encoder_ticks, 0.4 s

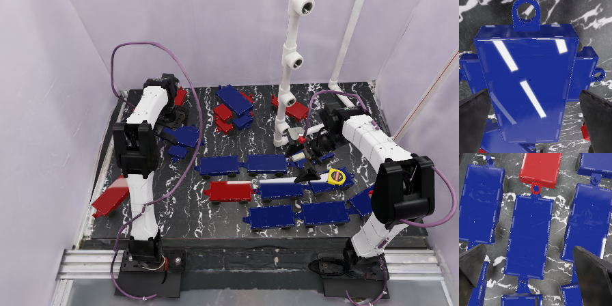R joints 11 97 76 -73 -57 -93, 263 -125 166, -20 82 -54, 97 23 -1, 91. L joints -3 130 116 -71 -10 -74, 454 279 80, 9 16 -98, 95 -32 3, 92. Camera -175 15 939, 53 6 -84, 4 -100 -5
2177,3147,2913,1220,1395,990,91,2016,3531,3373,1236,1934,1208,92

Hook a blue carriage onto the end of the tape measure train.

2177,3147,2913,1220,1395,990,92,2015,3543,3377,1223,1936,1207,92
